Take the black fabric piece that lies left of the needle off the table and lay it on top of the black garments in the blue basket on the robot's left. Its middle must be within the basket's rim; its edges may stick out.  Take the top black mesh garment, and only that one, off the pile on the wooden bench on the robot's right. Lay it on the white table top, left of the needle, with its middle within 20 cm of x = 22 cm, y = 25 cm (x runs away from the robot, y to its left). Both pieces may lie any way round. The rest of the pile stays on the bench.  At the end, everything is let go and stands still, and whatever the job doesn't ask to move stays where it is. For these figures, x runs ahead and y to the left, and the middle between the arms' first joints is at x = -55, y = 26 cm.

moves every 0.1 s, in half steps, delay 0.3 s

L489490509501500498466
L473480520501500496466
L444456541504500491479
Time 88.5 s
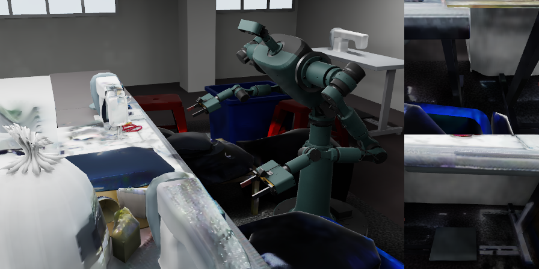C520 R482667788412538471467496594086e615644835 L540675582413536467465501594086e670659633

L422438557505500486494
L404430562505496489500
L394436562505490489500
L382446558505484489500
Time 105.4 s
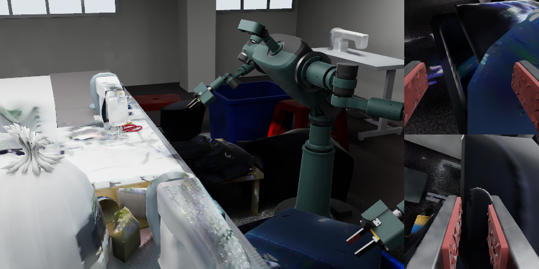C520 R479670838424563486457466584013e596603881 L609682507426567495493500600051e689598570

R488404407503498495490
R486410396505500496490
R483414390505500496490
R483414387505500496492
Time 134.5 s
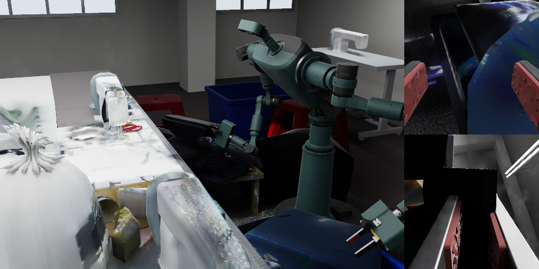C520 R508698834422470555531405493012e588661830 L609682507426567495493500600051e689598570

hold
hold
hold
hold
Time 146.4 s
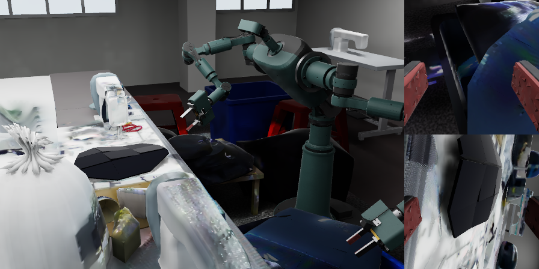C520 R479649690434542437469409472064e482581781 L609682507426567495493500600051e689598570

hold
hold
hold
hold
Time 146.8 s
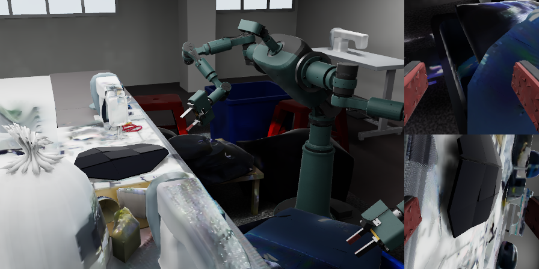C520 R479649690434542437469409472064e482581781 L609682507426567495493500600051e689598570

hold
hold
hold
hold
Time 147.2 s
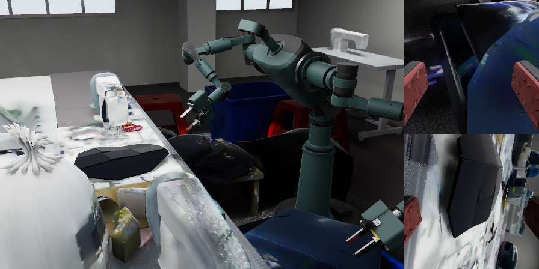C520 R479649690434542437469409472064e482581781 L609682507426567495493500600051e689598570

hold
hold
hold
hold
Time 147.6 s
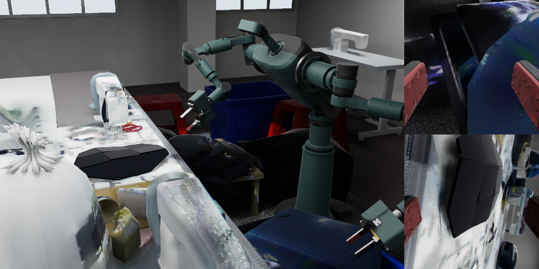C520 R479649690434542437469409472064e482581781 L609682507426567495493500600051e689598570

done
